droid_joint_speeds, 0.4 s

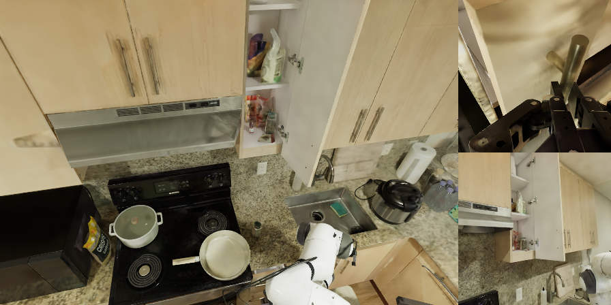R joints -40 95 -7 -97 107 110 101, 323 -121 -73, 67 52 -52, -61 -1 -79, 13. Camera -218 289 1463, 74 -16 -65, -21 -98 0

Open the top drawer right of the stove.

[0.00, 0.00, -0.14, -0.05, -0.35, 0.03, 0.28, 1.00]
